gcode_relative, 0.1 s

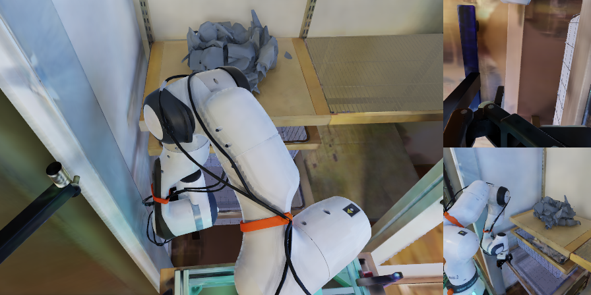R 306 204 -375, -3 2 -100, 100 -1 -3, 88. Camera -155 154 704, 60 -6 -80, -10 -100 0

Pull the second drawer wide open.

G91 G1 X-6.7 Y0.4 Z0.6 A0.1 B0.9 C0.2 S88.0
